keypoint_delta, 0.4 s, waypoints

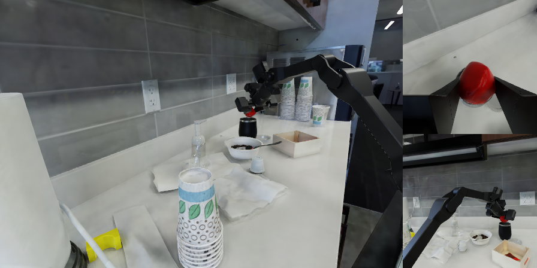R 213 190 929, -25 66 71, 94 0 33, 42. Camera 342, -1 29 96, 100 5 0

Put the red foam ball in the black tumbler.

R496511511506500503494500498
